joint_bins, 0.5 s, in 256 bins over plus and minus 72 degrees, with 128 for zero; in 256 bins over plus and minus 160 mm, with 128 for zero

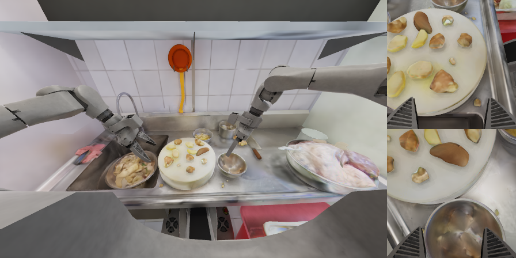R joints 16 -61 -102 -108 72 -71 32, 218 -188 174, -1 28 -96, 81 -56 -17, 86. L joints 69 86 13 -115 -29 24 -76, 177 246 209, 7 -51 -86, -100 -3 -6, 102. Base. Camera -233 24 617, 84 0 -55, 0 -100 -1

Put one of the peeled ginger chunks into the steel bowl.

145 100 104 131 64 171 188 206 37 111 230 138 146 100 125 191 128 128 128
